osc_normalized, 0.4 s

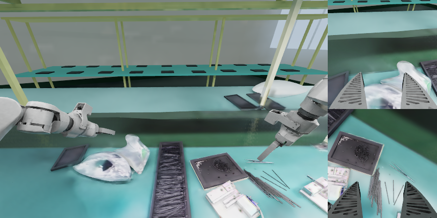R 498 -472 164, 20 12 -97, 53 -85 0, 119. L 605 339 223, 71 -10 -69, -14 -99 0, 109. Base. Camera 38 24 643, 89 -1 -45, -2 -100 -1

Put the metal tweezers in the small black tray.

[0.000, 0.000, 0.000, 0.000, 0.000, 0.000, -0.98, 0.000, 0.000, 0.000, 0.000, 0.000, 0.000, -0.81, 0.061, -0.002, 0.002]
